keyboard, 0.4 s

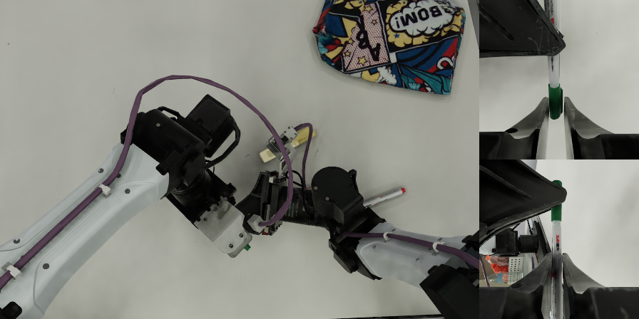R -25 673 86, -96 23 18, 27 93 26, 9. L -78 669 118, 19 96 -21, -70 -2 -72, 13. Camera 758, -1 96 27, 100 1 0

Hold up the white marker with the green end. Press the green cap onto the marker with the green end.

R> d1 f2 s4 k1 q1 x9 L> f1 s1 i1 j1 x13
